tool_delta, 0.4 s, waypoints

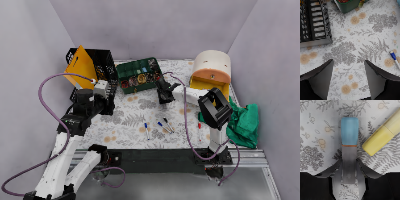R 73 831 488, -11 88 47, 97 0 22, 24. L -227 627 356, 21 59 78, 97 0 -26, 57. Camera 849, -2 86 52, 100 2 0

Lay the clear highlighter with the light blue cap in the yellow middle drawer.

R513508466502502491476 L500500500501501500499
